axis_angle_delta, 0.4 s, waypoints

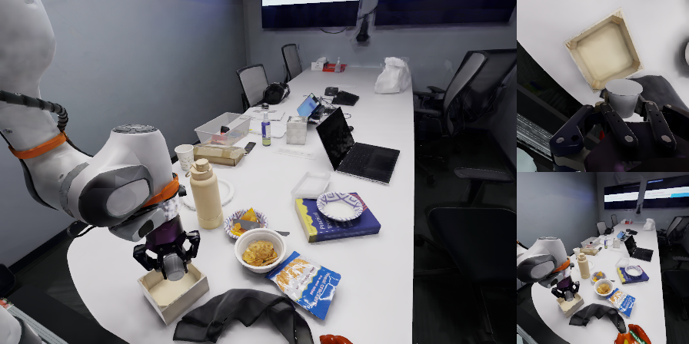R 281 -61 151, -5 -1 -100, 70 -72 -3, 43. Camera 27 -415 645, 76 38 -53, 42 -91 -5

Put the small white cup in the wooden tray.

position: 2.5 4.9 -2.2; rotation: -0.39 -0.89 0.22 2.8; gripper: 0.3
